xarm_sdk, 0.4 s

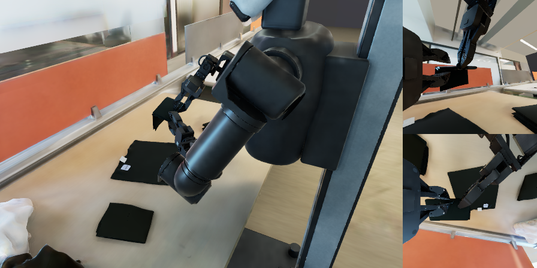R 460 -192 224, 54 12 -83, 81 17 56, 9. L 467 -145 213, 80 -56 23, 24 -5 -97, 27. Camera -107 714 730, 38 -77 -51, -90 -44 0
right.set_servo_cartesian([460.4, -191.5, 224.2, 146.2, -0.2, 102.2])
right.set_gripper_position(86)
left.set_servo_cartesian([467.0, -144.9, 212.7, -76.7, 5.3, -123.5])
left.set_gripper_position(253)

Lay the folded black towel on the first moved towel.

right.set_servo_cartesian([460.6, -191.6, 224.4, 146.2, -0.2, 102.2])
right.set_gripper_position(0)
left.set_servo_cartesian([469.1, -146.4, 212.5, -76.8, 5.1, -123.4])
left.set_gripper_position(0)
